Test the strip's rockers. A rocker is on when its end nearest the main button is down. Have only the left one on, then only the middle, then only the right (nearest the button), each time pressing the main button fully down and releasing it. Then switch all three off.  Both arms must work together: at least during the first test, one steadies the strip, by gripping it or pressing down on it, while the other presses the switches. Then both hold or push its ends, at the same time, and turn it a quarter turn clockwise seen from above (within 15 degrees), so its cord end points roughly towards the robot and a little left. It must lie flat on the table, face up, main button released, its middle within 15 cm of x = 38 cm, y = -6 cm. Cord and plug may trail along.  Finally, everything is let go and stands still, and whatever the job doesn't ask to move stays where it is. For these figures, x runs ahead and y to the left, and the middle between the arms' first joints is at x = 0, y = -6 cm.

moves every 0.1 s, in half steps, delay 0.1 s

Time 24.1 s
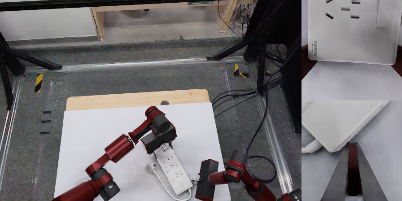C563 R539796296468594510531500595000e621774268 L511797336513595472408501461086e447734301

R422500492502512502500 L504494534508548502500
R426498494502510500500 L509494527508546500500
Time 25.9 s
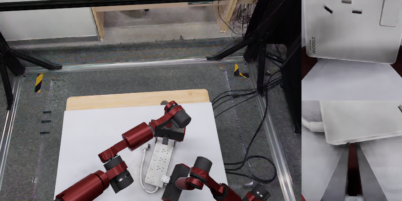C563 R513797295470594515544499590000e595775268 L514797344496598481402500521086e462714304

hold
R506496498 L500498500500500500514
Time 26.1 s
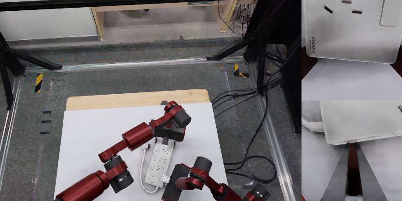C563 R513797295470594515544499590000e594775268 L514797344496598481402500521086e462714304

R512490497 L500498500500500500506
R524476495 L500488500
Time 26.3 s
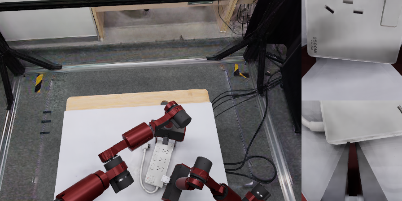C563 R514796295470594515544499590000e595775269 L514797344496598481402501521091e461714304

R536462496 L498478500
R540454498 L494456498
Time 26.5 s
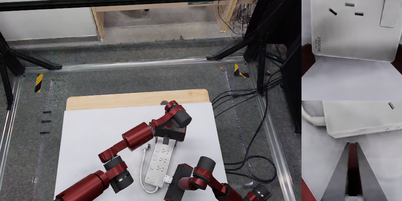C563 R519790295470594515544499590000e595775270 L515793344497598480402501521091e460715305

R540448500 L490434497
R538446502 L476430495
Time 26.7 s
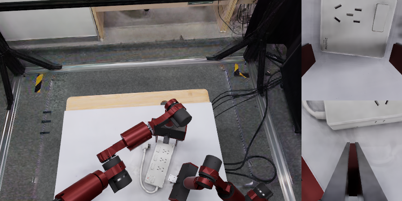C563 R523786295470594515544499590000e595774272 L514787343497598480402501521091e458717305

R536446504 L464432490
R530454504 L455452485
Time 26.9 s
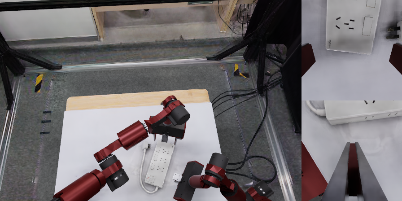C563 R528779295470594515544499590000e594772275 L510778342497598480402501521091e453721306

R526460503 L451466483
R518474501 L463482488
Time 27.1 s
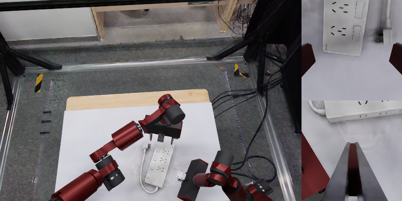C563 R530775296470594515544499590000e593771278 L505775340497598480402501521091e449724307

R508488500 L478492493
R504496500 L490498495
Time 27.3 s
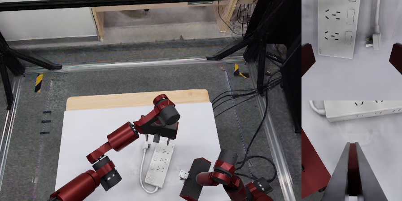C563 R531774296470594515544499590000e593771278 L503774339497598480402501521091e448726307

hold
hold
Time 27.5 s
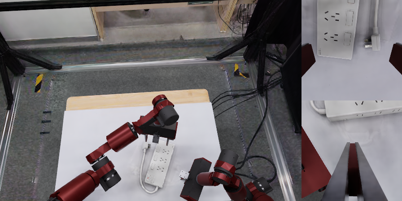C563 R531774296470594515544499590000e593771278 L503774339497598480402501521091e448726307

hold
hold
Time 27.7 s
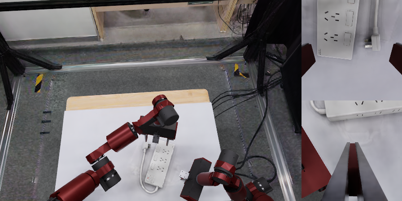C563 R531774296470594515544499590000e593771278 L503774339497598480402501521091e448726307

hold
hold
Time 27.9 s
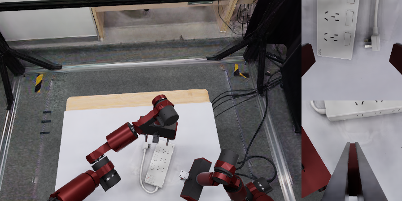C563 R531774296470594515544499590000e593771278 L503774339497598480402501521091e448726307

hold
hold
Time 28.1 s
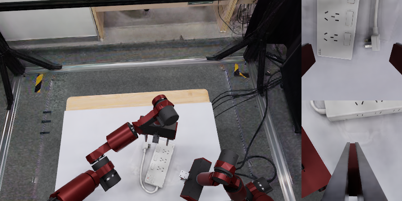C563 R531774296470594515544499590000e593771278 L503774339497598480402501521091e448726307

hold
hold
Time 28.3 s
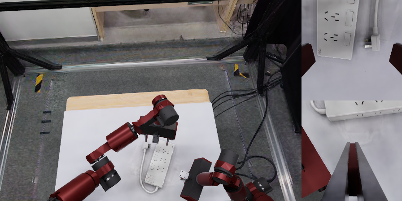C563 R531774296470594515544499590000e593771278 L503774339497598480402501521091e448726307

hold
hold
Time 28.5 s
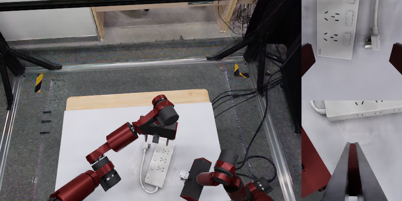C563 R531774296470594515544499590000e593771278 L503774339497598480402501521091e448726307

hold
hold
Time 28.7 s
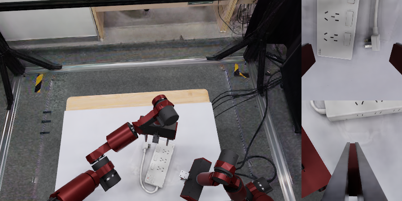C563 R531774296470594515544499590000e593771278 L503774339497598480402501521091e448726307

done
